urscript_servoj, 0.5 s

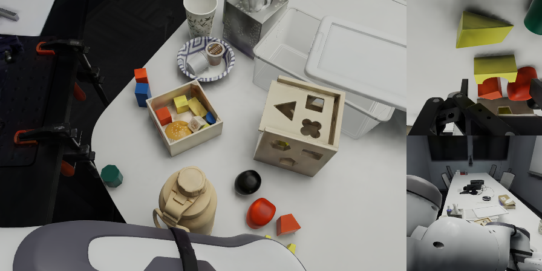R joints -73 77 40 -79 -5 133 -113, 574 -342 57, 32 54 -77, -86 50 0, 77. Camera 432 -387 663, 4 45 -89, 100 -7 1
servoj([-1.2689, 1.3413, 0.6954, -1.3774, -0.0826, 2.3221, -1.9673])
rq_move(33)

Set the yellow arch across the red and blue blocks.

servoj([-1.2516, 1.3531, 0.6871, -1.3541, -0.1035, 2.3141, -1.9531])
rq_move(31)
